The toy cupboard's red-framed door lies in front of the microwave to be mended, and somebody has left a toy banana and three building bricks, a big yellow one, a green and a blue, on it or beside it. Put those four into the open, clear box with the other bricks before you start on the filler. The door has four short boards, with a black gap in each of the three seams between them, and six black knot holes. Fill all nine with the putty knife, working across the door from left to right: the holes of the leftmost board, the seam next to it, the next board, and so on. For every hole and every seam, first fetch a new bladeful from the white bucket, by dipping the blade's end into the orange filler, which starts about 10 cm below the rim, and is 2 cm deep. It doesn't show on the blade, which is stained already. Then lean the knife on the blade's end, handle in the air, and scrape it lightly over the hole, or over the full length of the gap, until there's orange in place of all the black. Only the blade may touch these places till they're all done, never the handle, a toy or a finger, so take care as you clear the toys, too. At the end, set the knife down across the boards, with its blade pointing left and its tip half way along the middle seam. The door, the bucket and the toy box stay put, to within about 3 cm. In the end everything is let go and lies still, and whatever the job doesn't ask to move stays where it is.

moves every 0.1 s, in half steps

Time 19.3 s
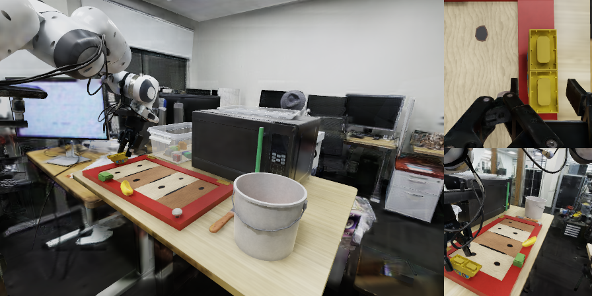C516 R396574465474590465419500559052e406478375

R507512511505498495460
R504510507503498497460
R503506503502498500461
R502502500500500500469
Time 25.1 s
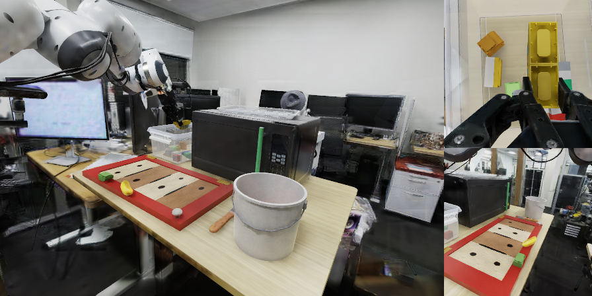C516 R448549511530590533576499435030e412479372

R515632564509488494490
R504614554509492494490
R500602547509494494490
R496580538509494494490
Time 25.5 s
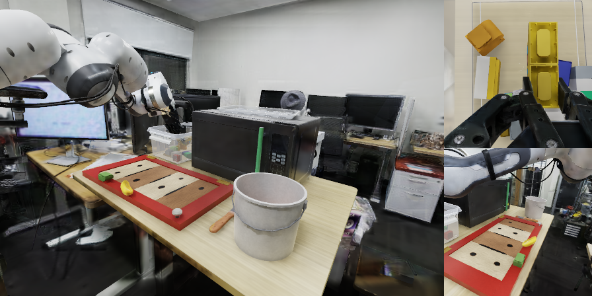C516 R450567515529590533577499436030e412491377

R497564533509494496490
R496542530509494496490
R496528528509494494490
R495514524509494494490
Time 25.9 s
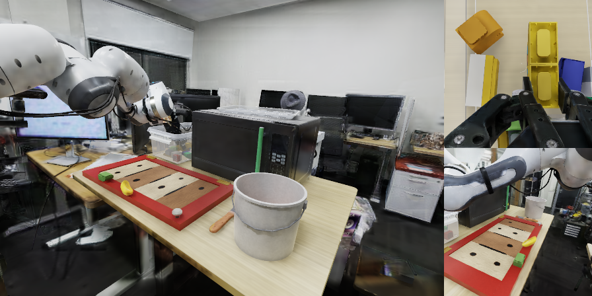C516 R450578516529590534577499436030e411498379

R491510523509494494490
R491502523509494494490
R491496523509496494490
R491494523507496494490
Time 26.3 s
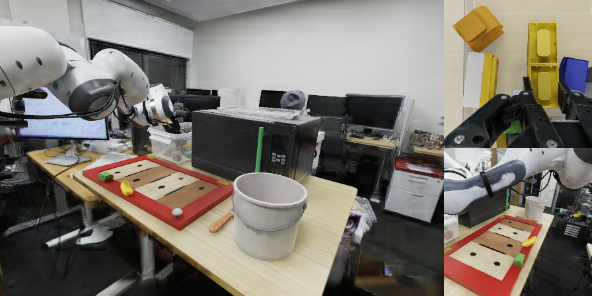C516 R450579516529589534578499437030e411499379

R491492523507496496490
R490494521507496496515
R492494518507496496515
R493496516507496496515
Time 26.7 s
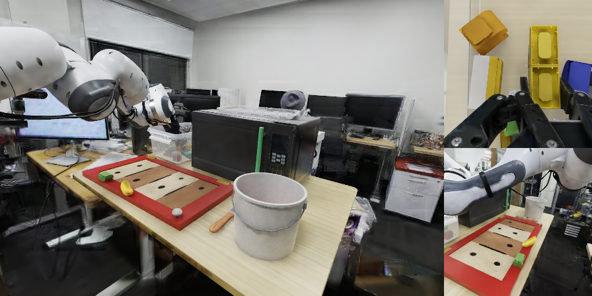C516 R450579518529589536578500437037e410500379

R494498512503498497509
R497500505
hold
hold
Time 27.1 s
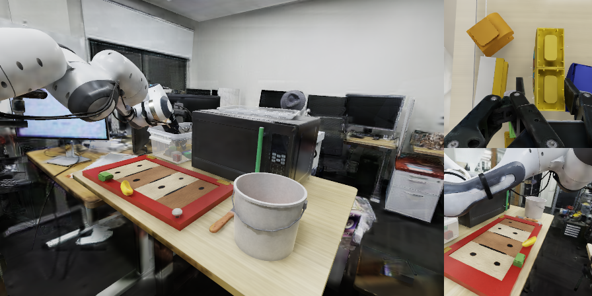C516 R449578519530588537579499439045e410500380

hold
hold
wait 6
R496484499
R490466500
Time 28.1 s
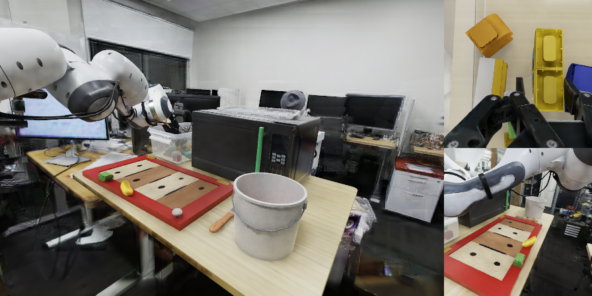C516 R449578519530588538579500438045e410500380

R484430493
R476398485
R470362468
R464342449495500503500
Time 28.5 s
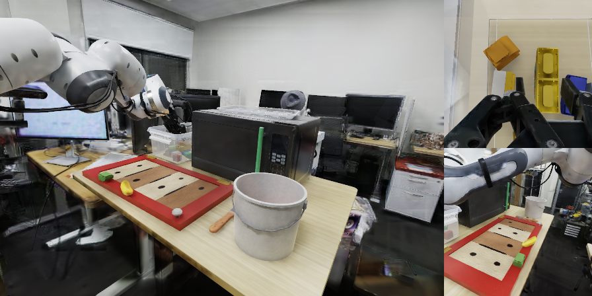C516 R448564522531586541579501438045e409493378

R460340415491510506500
R458348387490518510500
R455386348488534517519
R454420318486548522519
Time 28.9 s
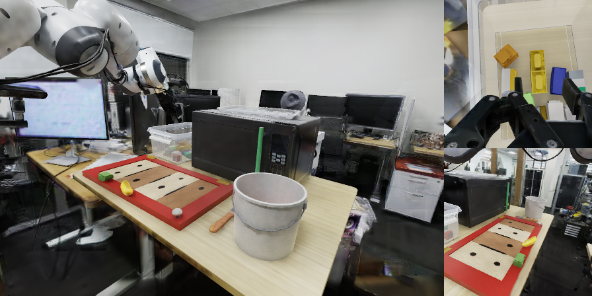C516 R444540514530587540571507430053e410474370

R458468290486562528516
R458502272486574530507
R462524260487580532500
R461532257489584531500
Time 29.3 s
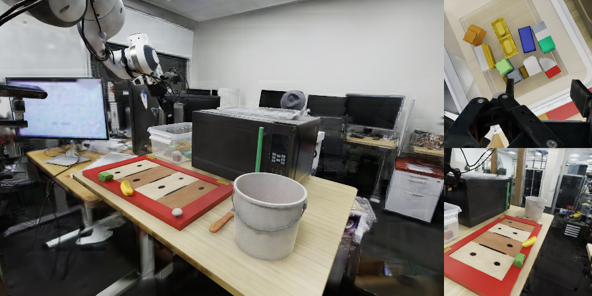C516 R441537493527592530544515412065e409457357

R461532257491584531500
R460530261493584530500
R461528265492586528500
R463528266494586526500
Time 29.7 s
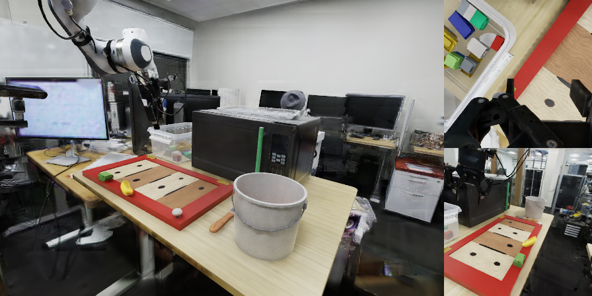C516 R436542462516597516494517402064e399441341

R464526270494586526500
R467526272496586526500
R469532275498586525500
R472538277500588527500
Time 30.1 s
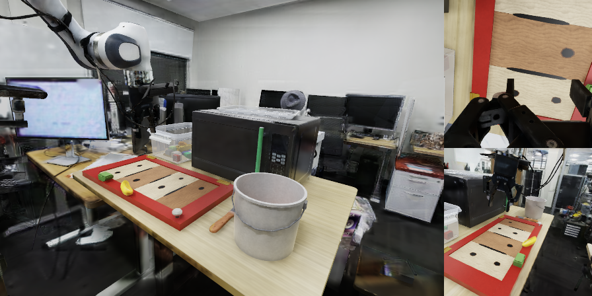C516 R431546434502599510450510414064e382433330

R474550288507586529500
R477560298511584532500
R480566332519568529500
R480568365522554526500
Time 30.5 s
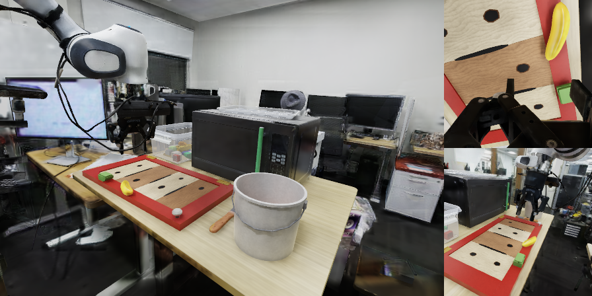C516 R429554410488597520418502443064e368431322

R481556406521536520500
R481546433518522514500
R484526458510510506500
R486514473506504501500
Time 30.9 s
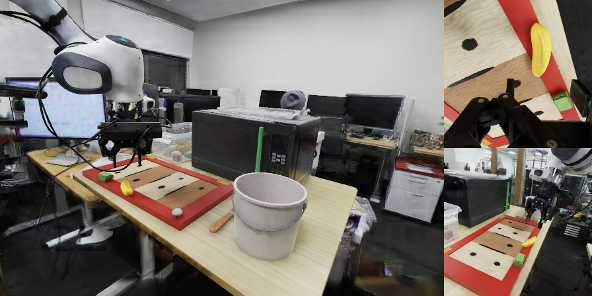C516 R428560402484594529411499455064e367430320

R485506481
R486504483
R487502480
R489502478
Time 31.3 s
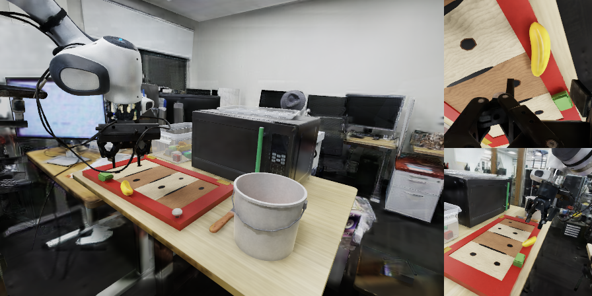C516 R428561402484594530411499455064e366430319

R491502479
R495500485
R496498493
hold
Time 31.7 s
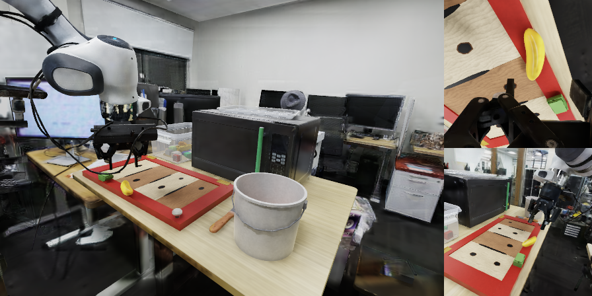C516 R427561399485594530411500455064e364430318

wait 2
R498502502
R498502502
R498502502
R498502502
R498502502
R498502502
R498502502
R499518504503494505500
R501534506508488506500
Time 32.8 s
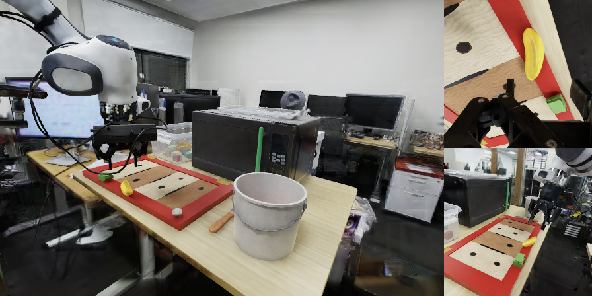C516 R426561399484594531412500453064e365430318

R503556505510484508500
R509572504510484508500
R514580507507490505500
R515582511504494501500
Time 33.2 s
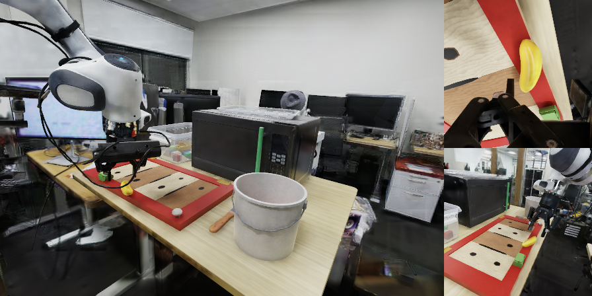C516 R425571398478592534415499447064e373431322

R513568513
R514554515
R515534513
R515518513
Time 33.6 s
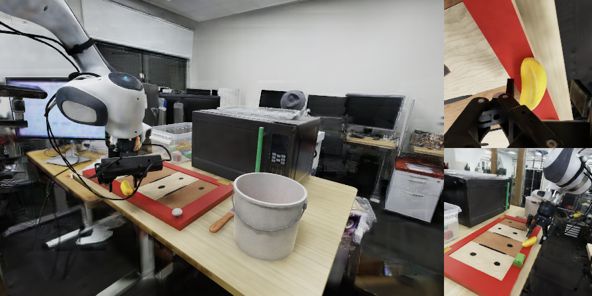C516 R425578399476591533416498446064e382432326

R517508511
R516504509
R514504509501502496460
R514504507501502496460
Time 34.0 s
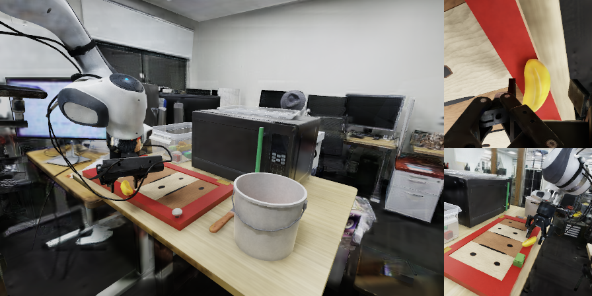C516 R425579399477591534416498446061e383432327

R512504506500502498460
R507504505500500498460
R504502501500500500460
R502502500500500500466
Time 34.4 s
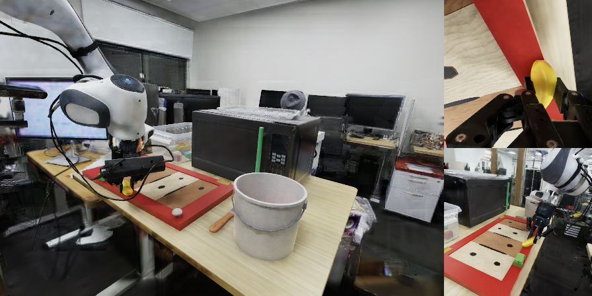C516 R427579400478591534415500447027e384433327

R500488498500500500473
R500478498500500500473
R498468498500500500473
R497458497
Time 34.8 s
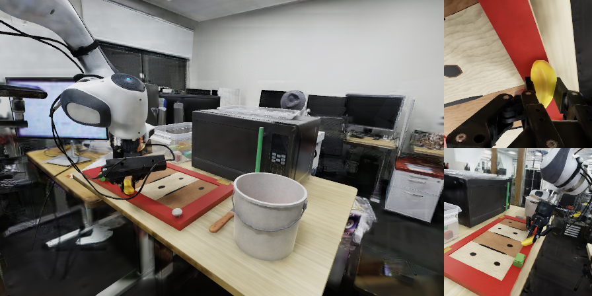C516 R428578401479591535415500447026e384432327

R493462495
R490468492
R488476491
R487482489
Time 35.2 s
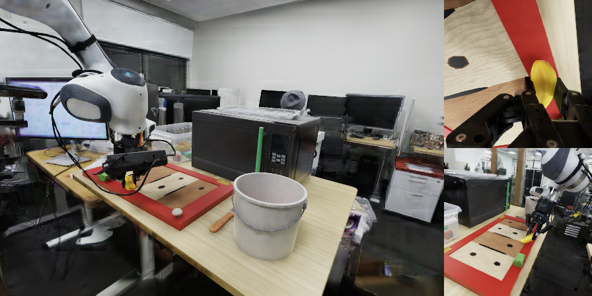C516 R428576401479591536415502447026e382432326

R487486489
R487486487
R489488488
R491490490
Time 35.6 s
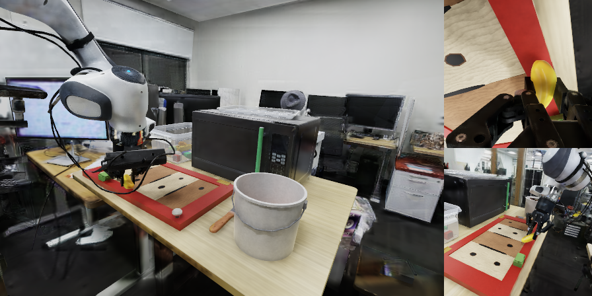C516 R427574401478591535415500447026e380432325

R495496489
R498500492
R499502496
hold
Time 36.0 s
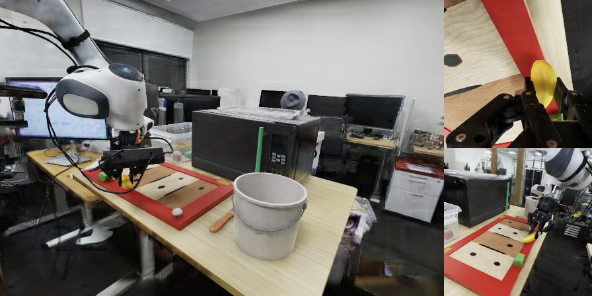C516 R427574400478591534415500447026e379431324

hold
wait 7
R504484507493502497490
R505468511488504494490
R508432527479512488490
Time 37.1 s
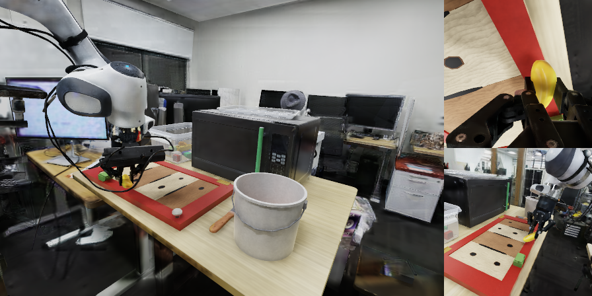C516 R428572400480593530415498448026e377431324

R508402543472518484490
R511378573471530480490
R516366597470540478490
R523384626481548482490
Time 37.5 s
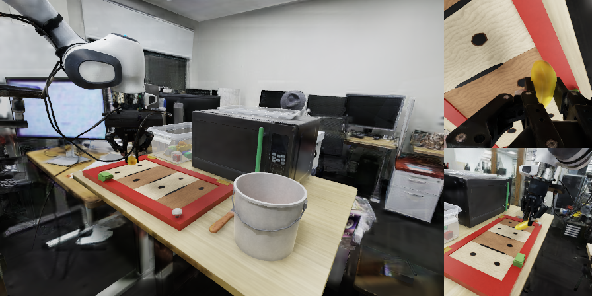C516 R429556410493598517408500461026e370431322

R529406647493554485490
R535436664504558491490
R536458676510558498490
R539470688515558501490
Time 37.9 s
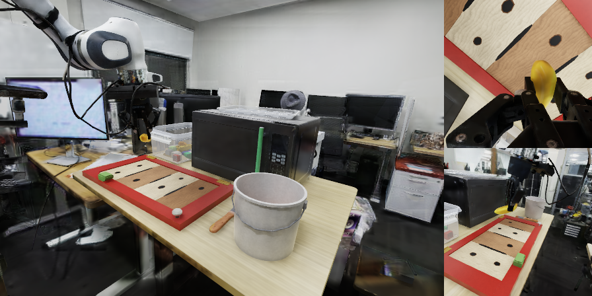C516 R434544431508599515401510489026e375432327

R539476700519558502490
R537476707523558503490
R529478711523558503490
R527478709521558503490
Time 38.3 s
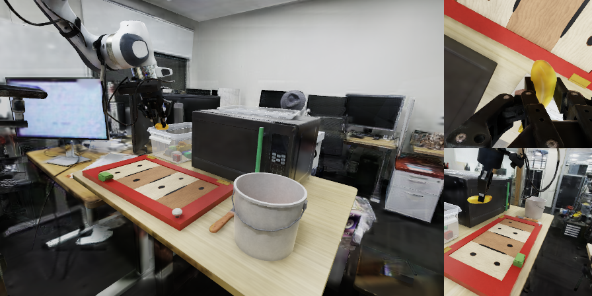C516 R441538457518596521403514520026e392438337

R528480705519558502490
R530484704516556500490
R532492704515556501490
R537520697515552501490
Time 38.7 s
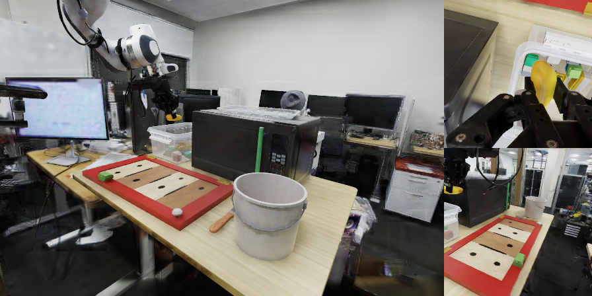C516 R446533482527594523414513549026e401450353

R541546690512546499490
R547590662508532500490
R550620638506522501490
R543630607507512503490
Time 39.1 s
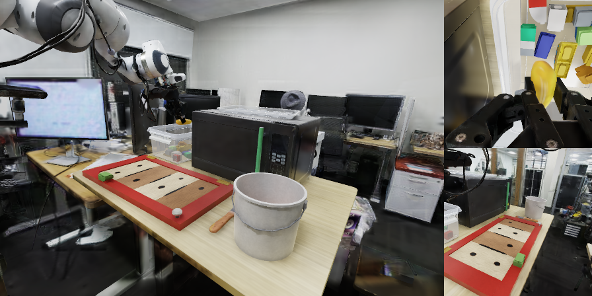C516 R454543501532593521424512563026e404470371

R532636579504506501490
R513630557
R498620544
R487598540506496501490
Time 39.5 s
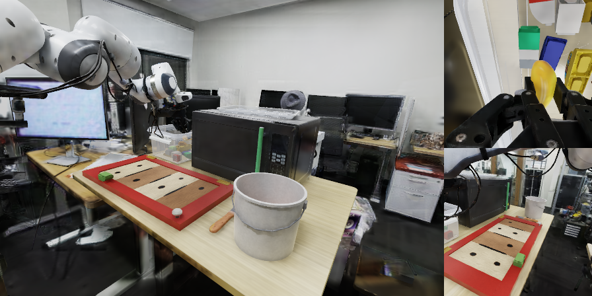C516 R459561505532593519426512566026e406486378

R481580535506496499490
R482560531506496499490
R482546529506496499490
R481532527506496499490
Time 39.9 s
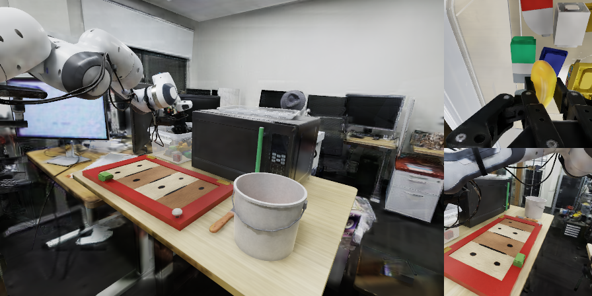C516 R459570506531593520425511566026e406492380

R483524524
R483520522
R483518522
R482518520
R482518520
